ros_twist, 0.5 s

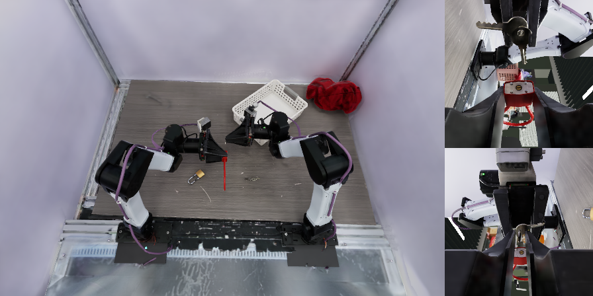R 317 -3 174, 6 100 0, -2 0 -100, 14. L 244 15 173, -1 -100 -1, 2 -1 100, 34. Camera -138 22 933, 48 0 -88, 1 -100 1

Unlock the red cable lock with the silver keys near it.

right_twist: {linear: {x: -0.001, y: 0.000, z: 0.000}, angular: {x: 0.00, y: 0.00, z: 0.00}}
right_gripper: {position: 0.007}
left_twist: {linear: {x: -0.003, y: 0.001, z: 0.002}, angular: {x: -0.01, y: -0.01, z: -0.01}}
left_gripper: {position: 0.000}
